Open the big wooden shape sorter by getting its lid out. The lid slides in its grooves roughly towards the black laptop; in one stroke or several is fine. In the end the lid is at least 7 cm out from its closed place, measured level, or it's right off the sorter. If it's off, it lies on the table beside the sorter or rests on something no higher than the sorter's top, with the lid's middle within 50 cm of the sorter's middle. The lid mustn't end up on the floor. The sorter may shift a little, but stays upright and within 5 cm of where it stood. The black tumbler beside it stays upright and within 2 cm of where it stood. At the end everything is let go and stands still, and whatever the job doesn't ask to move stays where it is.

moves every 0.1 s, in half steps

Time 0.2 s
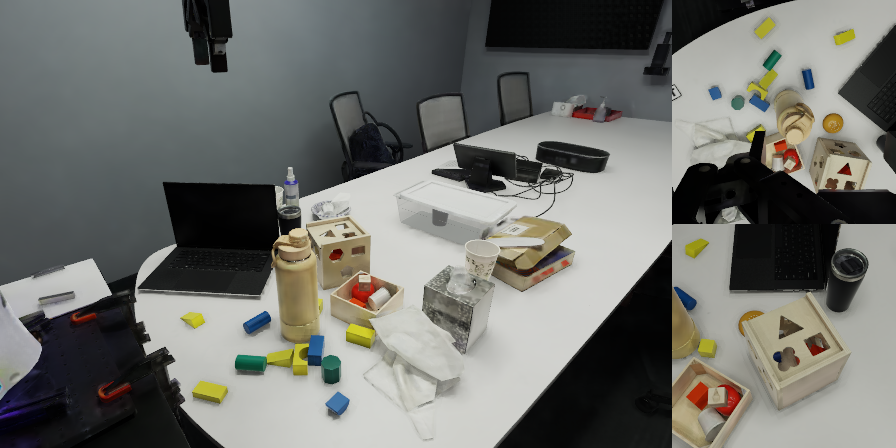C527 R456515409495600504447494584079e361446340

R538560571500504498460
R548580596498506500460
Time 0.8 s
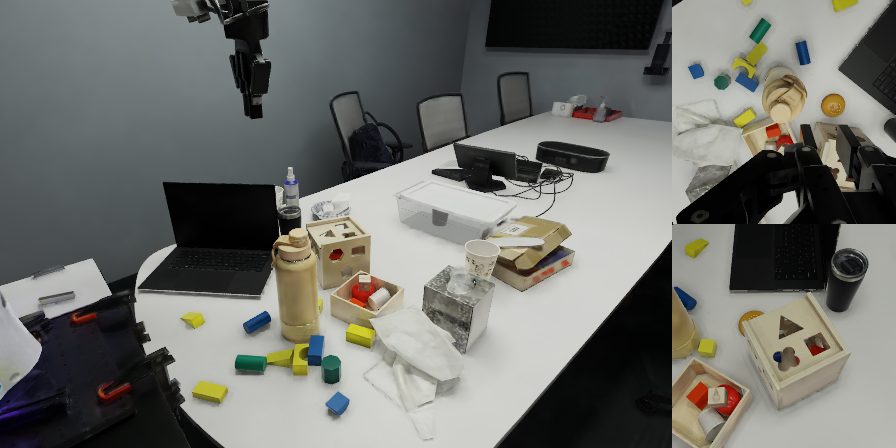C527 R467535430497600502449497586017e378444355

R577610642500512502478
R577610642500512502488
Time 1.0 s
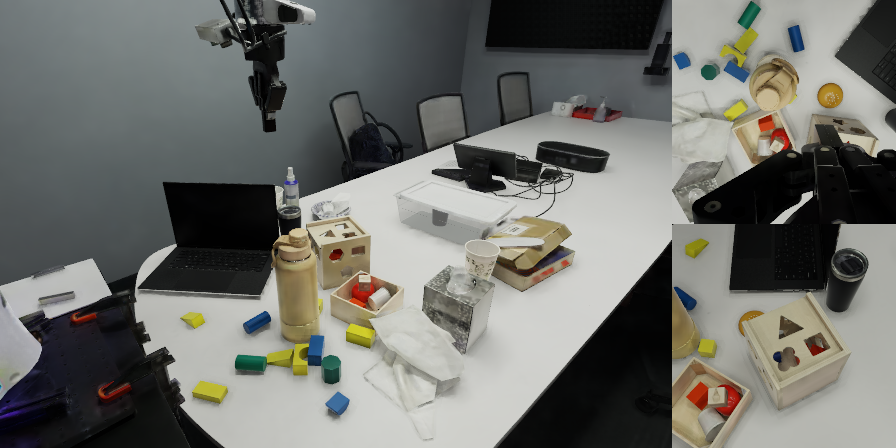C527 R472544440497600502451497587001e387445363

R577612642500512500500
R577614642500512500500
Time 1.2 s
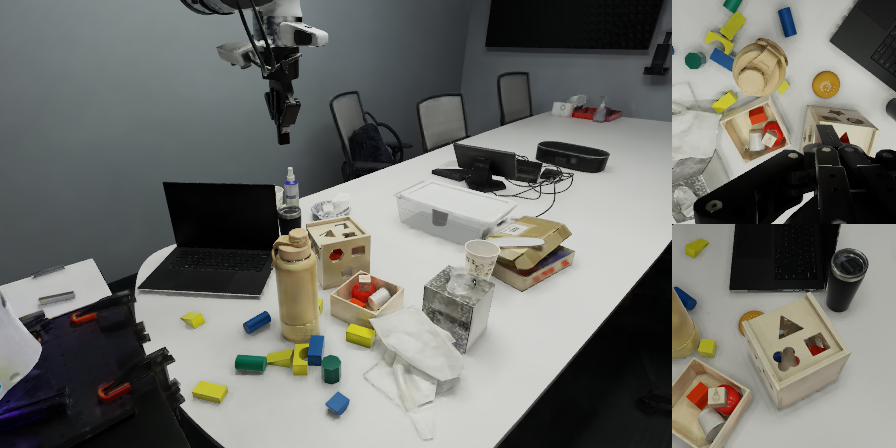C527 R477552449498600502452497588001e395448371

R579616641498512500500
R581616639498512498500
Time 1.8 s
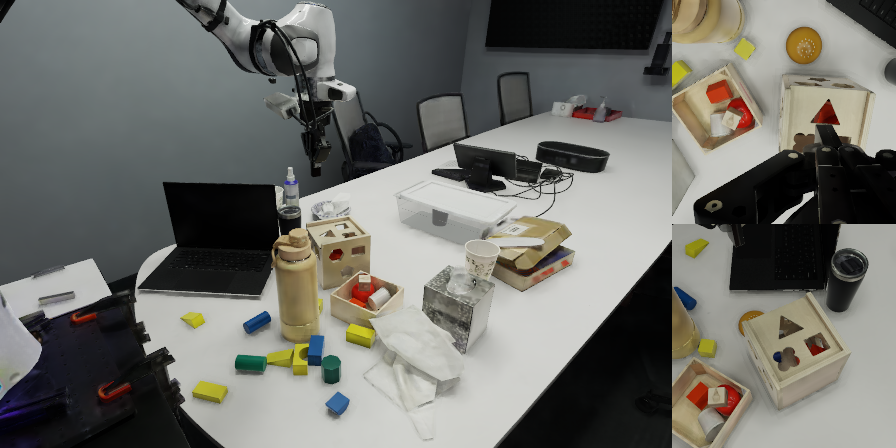C527 R490580476497600502458497591000e416468395

R581634629497512494500
R581638627495512495500
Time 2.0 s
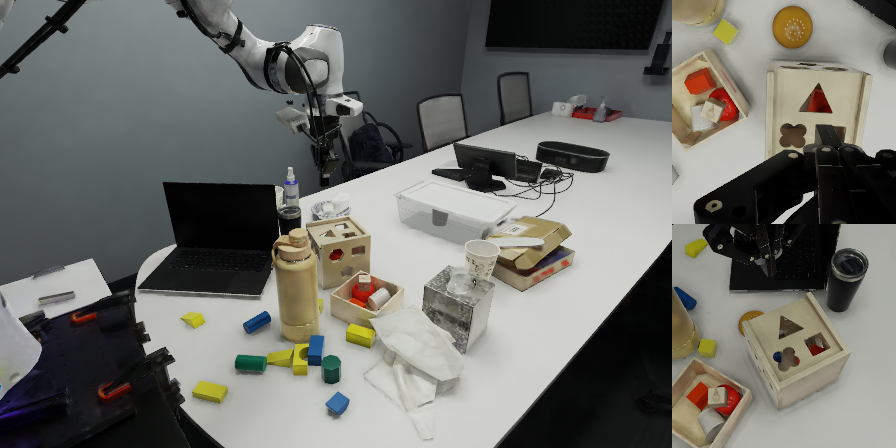C527 R495589485498600502460497592001e422479402

R574636610495510495500
R566630595495510497500
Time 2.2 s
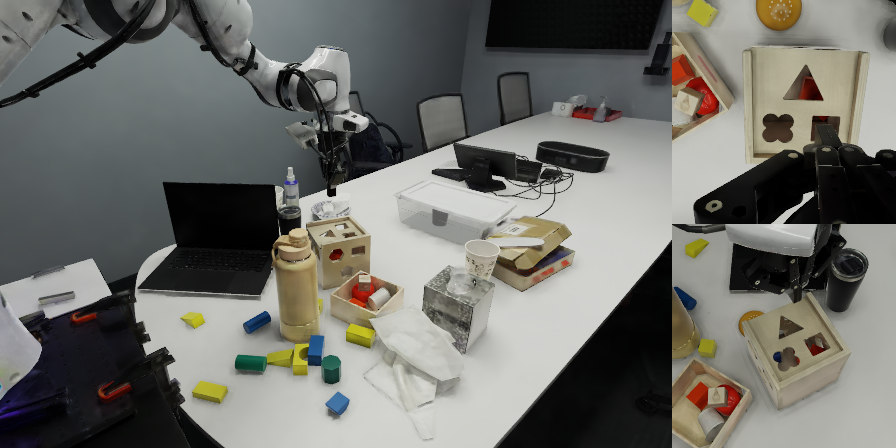C527 R499600493498600502462498592000e426492408

R554610572495508497500
R545592554495508495500
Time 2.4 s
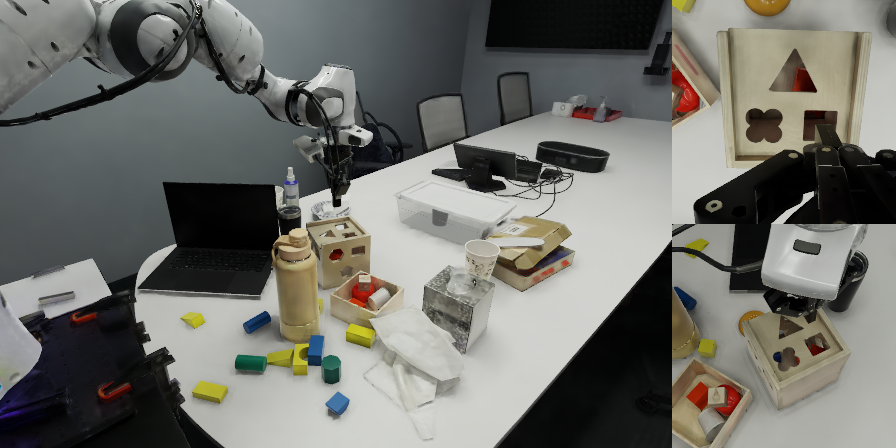C527 R502609498498600502463498593001e428504412

R534564535495506495500
R524542523495506495500
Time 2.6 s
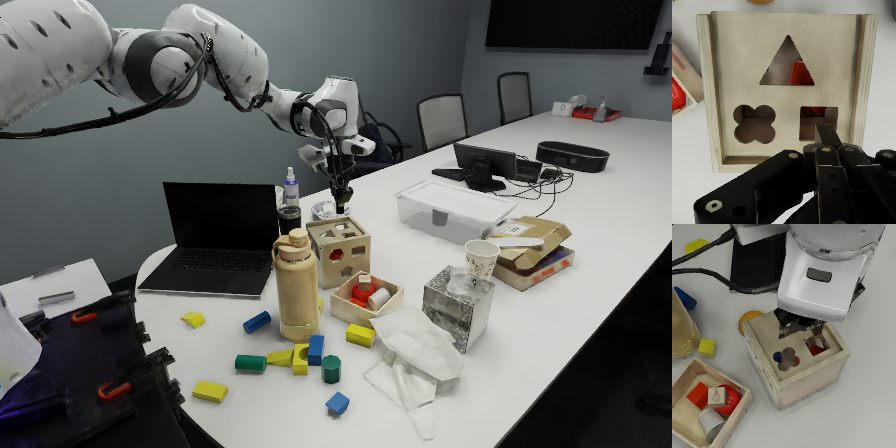C527 R504615500499600501464498593000e429512413

R516518514495504497500
R511504506495504497500
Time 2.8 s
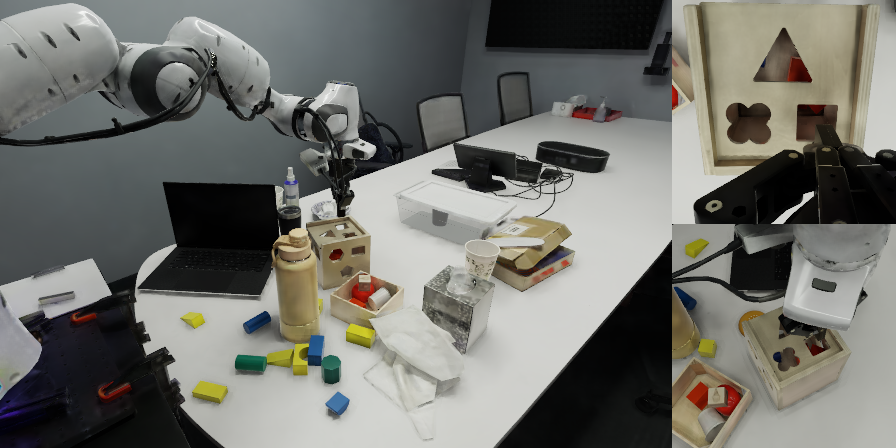C527 R504617501499600502464498593001e429517414

R511496502495504497500
R506494499495504497500
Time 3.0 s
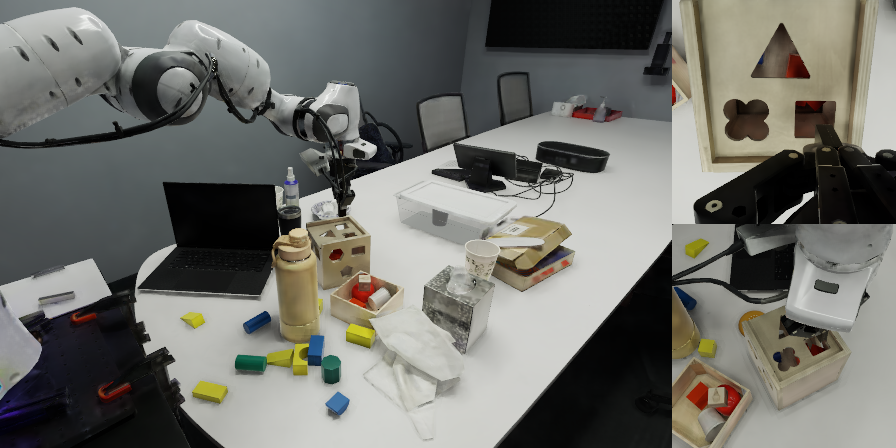C527 R505617502499600502464498593000e429518414

R506494497495504497500
R503496495494502499500
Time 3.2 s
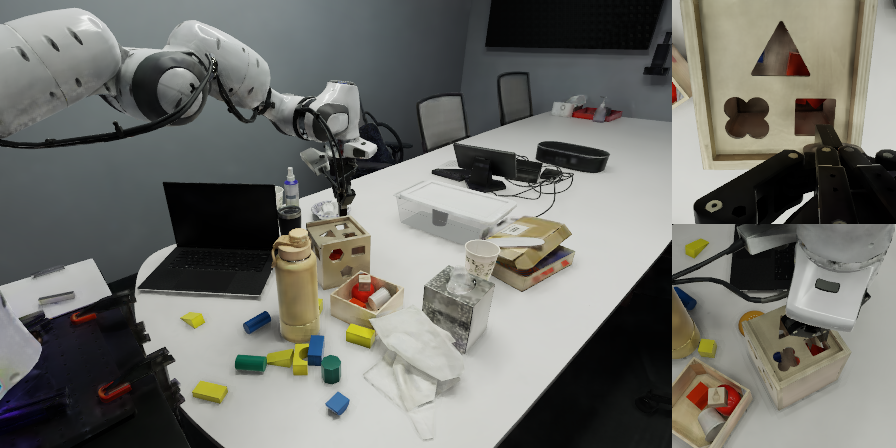C527 R505616502500600501465499594000e429518414

R501498496
hold
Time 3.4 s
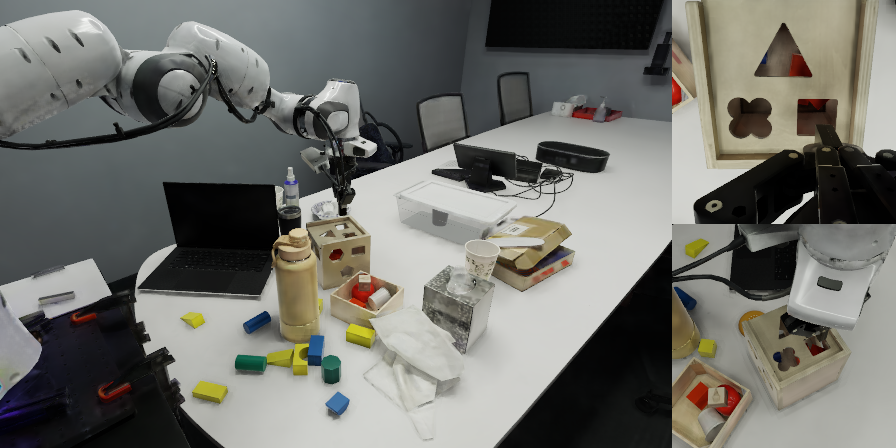C527 R505616501500600500465500594000e429519415

hold
hold
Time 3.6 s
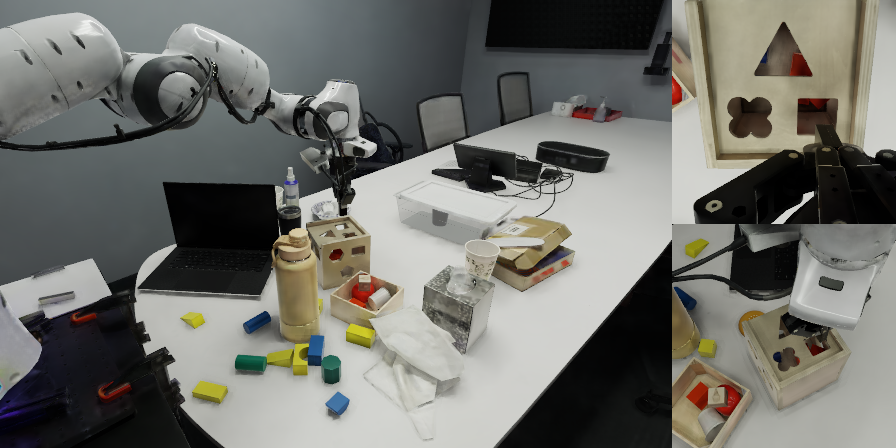C527 R505616501500600499465501594000e429520415

hold
hold
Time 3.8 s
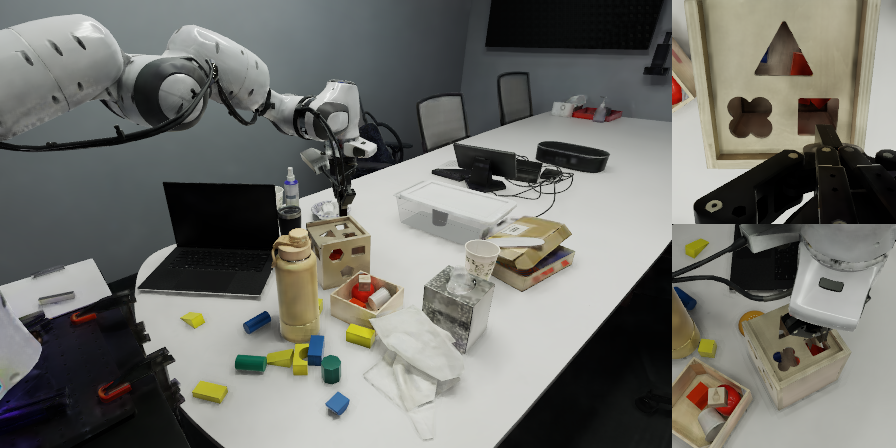C527 R505616501500600499465501594000e429520415

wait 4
R498514498
R495528497
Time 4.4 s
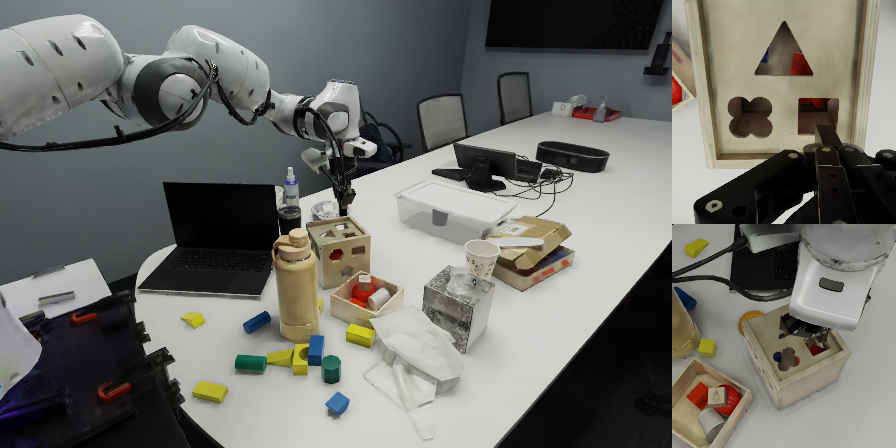C527 R505617501500600499465501594001e429521415

R497542496
R498550500
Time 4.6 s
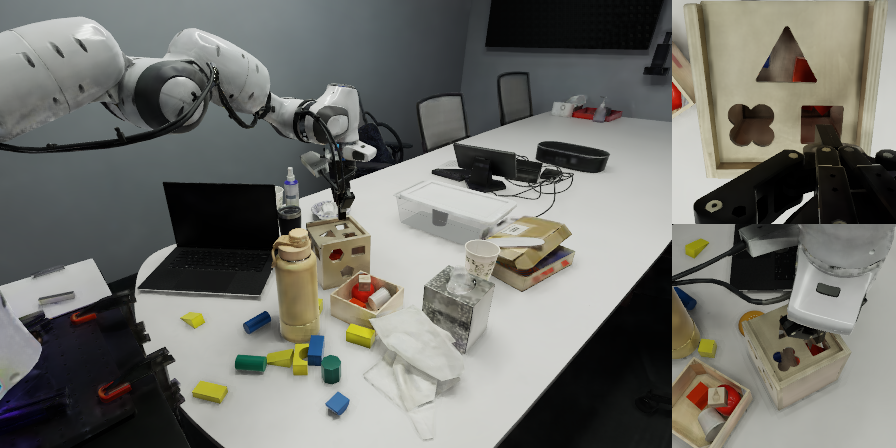C527 R504619500499600498465501594001e429522415

R503552504
R507550507
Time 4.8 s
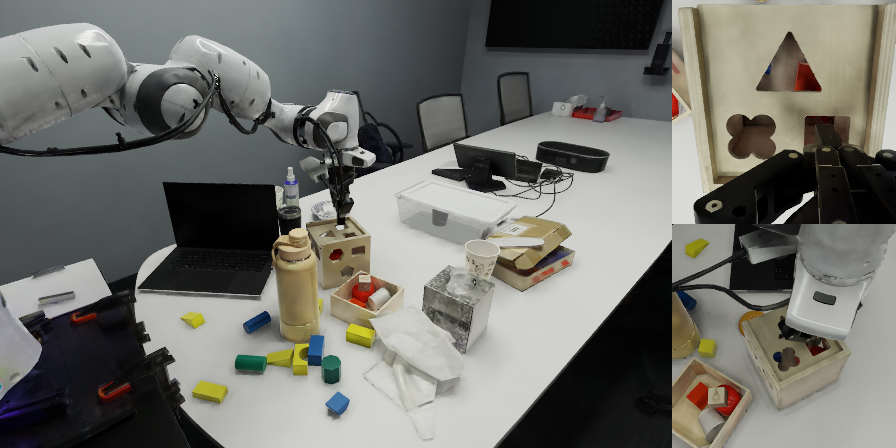C527 R504623500498600497465502594001e429524415

R509540509506500497500e500536500
R510530511505500495500e500530500
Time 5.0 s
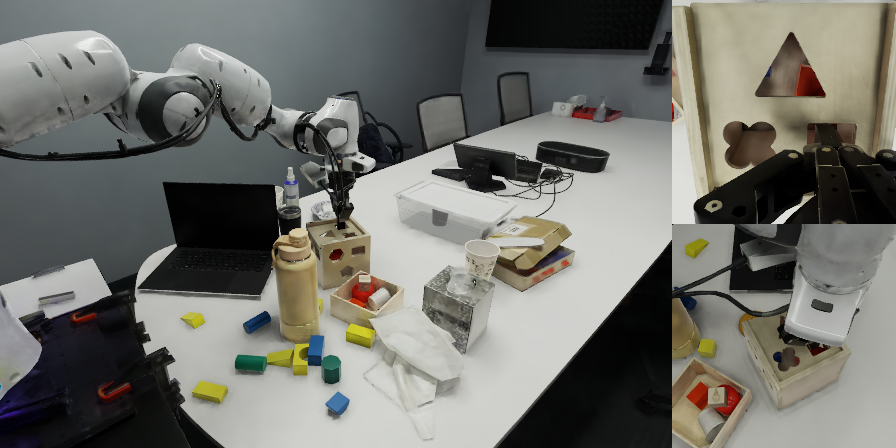C527 R504626500499600497465502594001e429527415

R499516508505500495500
R485506505506500497500
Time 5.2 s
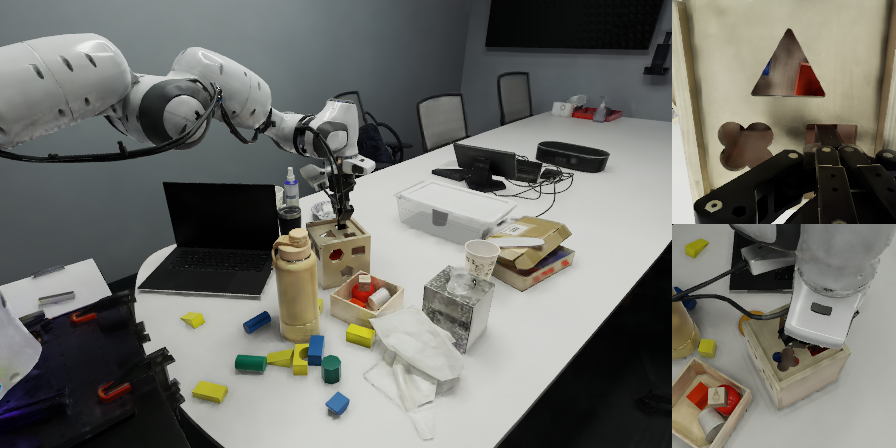C527 R504628500500600498465501594000e429527415

R465502494
R445496483
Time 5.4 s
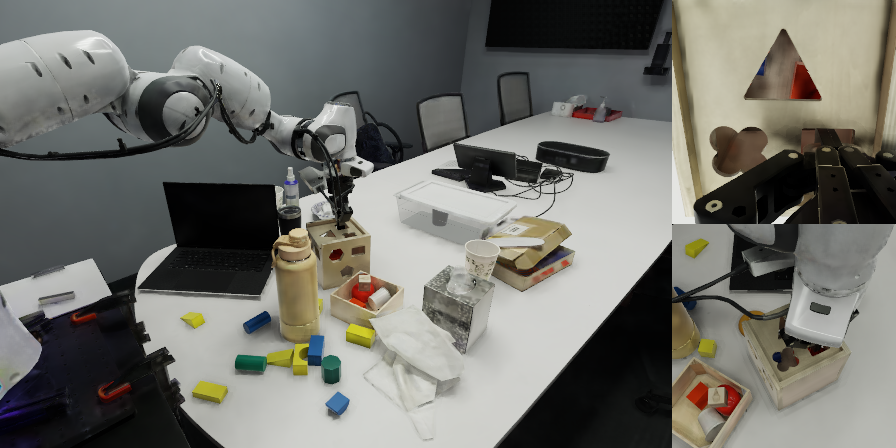C527 R503629501501600500465501594001e428525415

R431488473
R422482466
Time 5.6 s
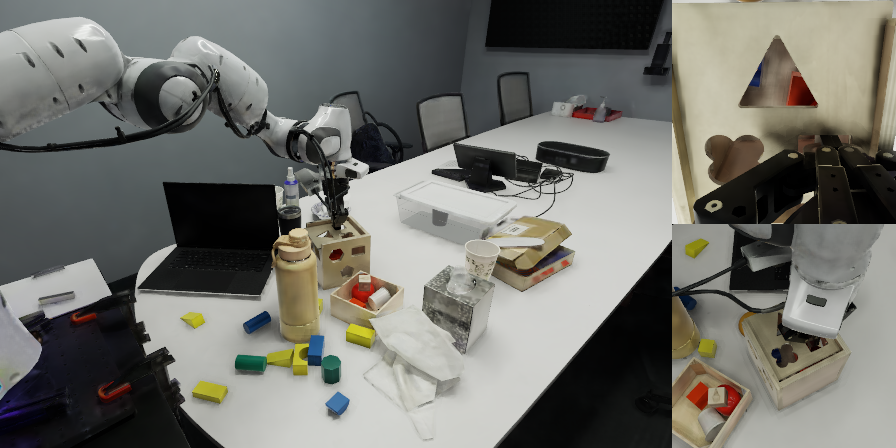C527 R500630500501600500465500594000e428520416

R425478463
R431478462
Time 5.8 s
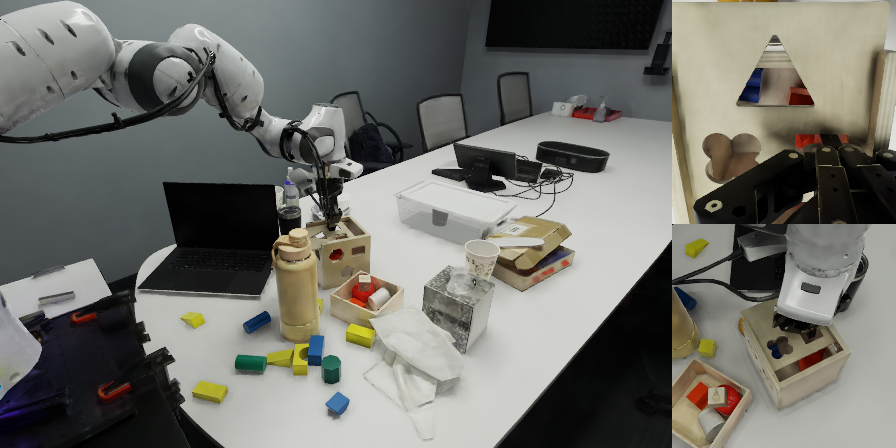C527 R496629499501600500465501594001e427514416

R446468466
R457460472
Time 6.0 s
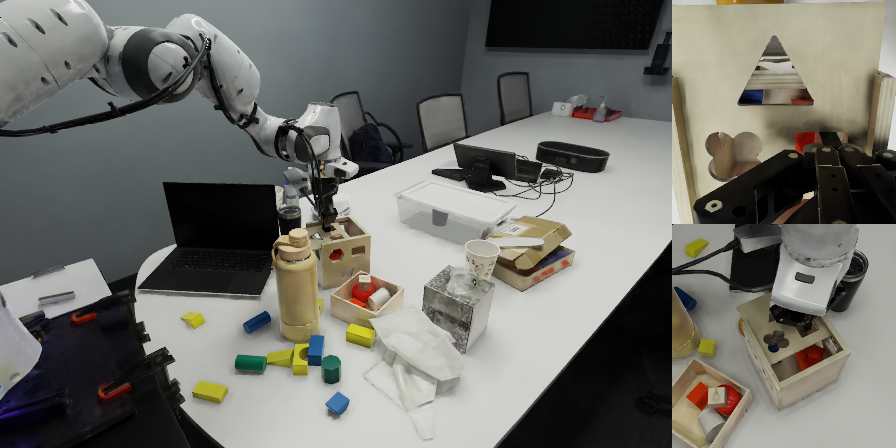C527 R493628498500600499465501594001e426509415

R472450476
R480444479
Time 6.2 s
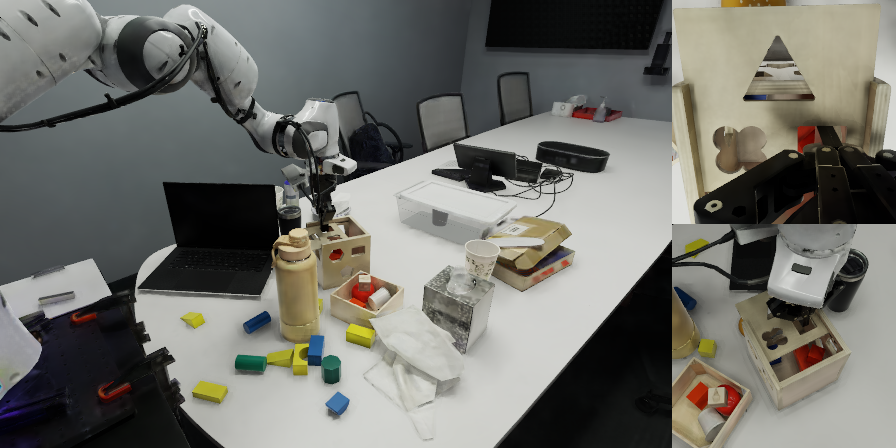C527 R492625497500600499465501594001e425506415

R503448479
R523456478
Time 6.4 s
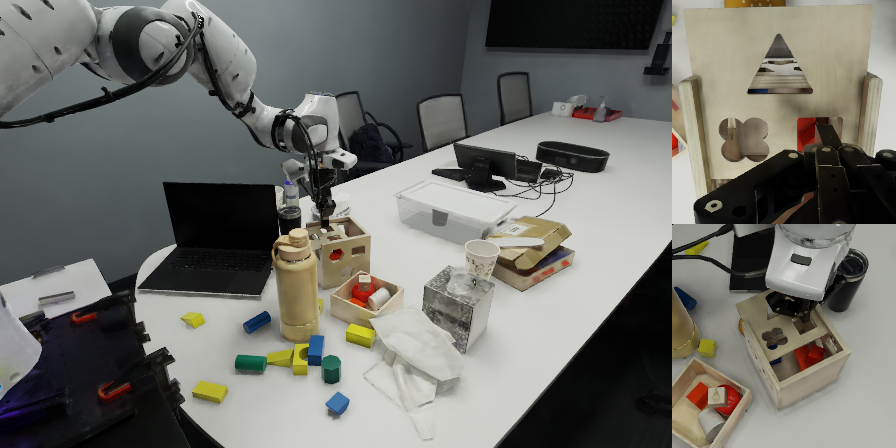C527 R493622497501600500465501594001e425504414

R547470478
R568482479
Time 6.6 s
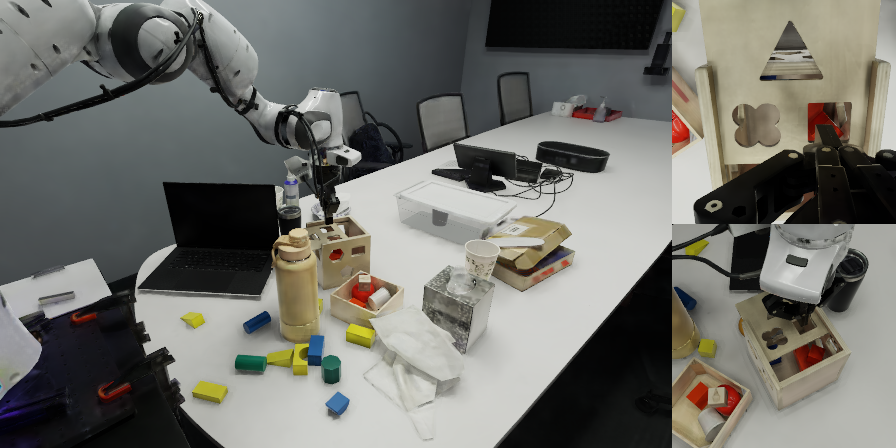C527 R497619495501600499467501594001e426503413

R574496492
R576512504
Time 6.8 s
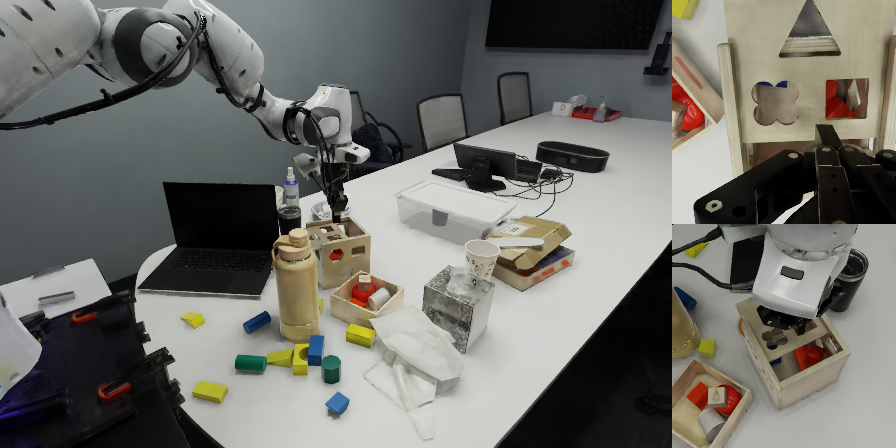C527 R502617493500600498468502595001e428506412

R559532513502494502500
R544548519502494502500
